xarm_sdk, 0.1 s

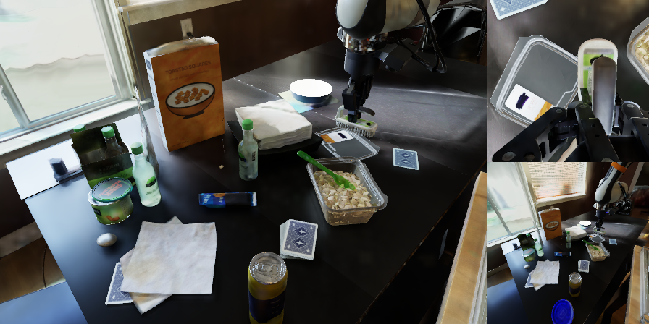R 403 -212 148, -7 0 -100, 2 100 0, 19. Camera 203 503 538, 49 -63 -61, -80 -60 -3
arm.set_servo_cartesian([402.6, -212.5, 147.8, 179.9, -3.8, 179.0])
arm.set_gripper_position(193)

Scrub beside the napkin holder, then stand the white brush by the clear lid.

arm.set_servo_cartesian([403.5, -262.2, 142.5, 180.1, -2.7, 179.8])
arm.set_gripper_position(0)
